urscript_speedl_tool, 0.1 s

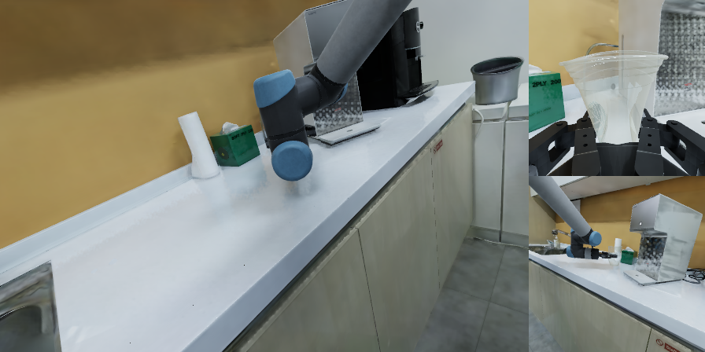R 34 147 739, 8 0 100, 100 0 -8, 37. Camera 239, -9 33 94, 96 27 0

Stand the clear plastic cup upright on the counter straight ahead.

speedl(in_tool([-0.032, -0.112, -0.061, 0.60, -0.02, -0.01]), a=5)
rq_move(144)
